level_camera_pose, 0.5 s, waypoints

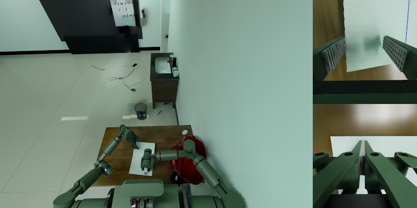R -122 1248 341, -12 98 -13, -99 -10 11, 0. L -202 1205 578, 28 96 2, -10 5 -99, 64. Camera 1267, -2 72 69, 100 2 0
R470812335488598487401490511000 L449801395528596502490505401064

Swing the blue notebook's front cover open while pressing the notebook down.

L450809397528596502490505401072
